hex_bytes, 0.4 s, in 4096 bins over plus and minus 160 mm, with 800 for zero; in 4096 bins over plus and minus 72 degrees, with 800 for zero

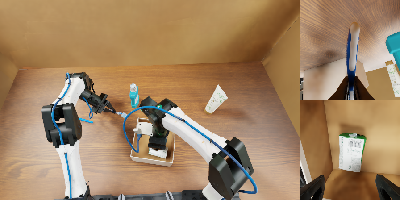R 39 731 204, -5 99 -14, 16 15 98, 65. L -179 777 370, 69 70 -19, 46 -22 86, 7. Camera 854, 1 87 49, 100 -1 0

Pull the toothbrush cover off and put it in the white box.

9918676DF6D495286D82B800800800800800800FFF
